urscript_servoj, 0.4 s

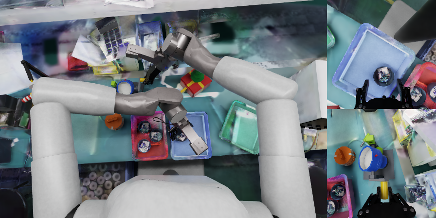R joints 88 5 -110 -55 69 35 44, 479 113 118, -8 52 -85, 97 -14 -18, 18. L joints -89 15 110 -105 -22 26 -58, 242 -51 76, -21 -16 -97, -58 82 -1, 69. Camera 138 3 855, 27 4 -96, 1 -100 -4
servoj([1.5342, 0.0905, -1.9183, -0.9642, 1.2129, 0.6046, 0.7615]) # right
rq_move(190) # right
servoj([-1.5565, 0.2587, 1.9227, -1.8274, -0.3799, 0.4515, -1.0197]) # left
rq_move(4) # left

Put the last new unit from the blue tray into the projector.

rq_move(255) # right
servoj([-1.5396, 0.2463, 1.9387, -1.8135, -0.3734, 0.4509, -1.0104]) # left
rq_move(0) # left
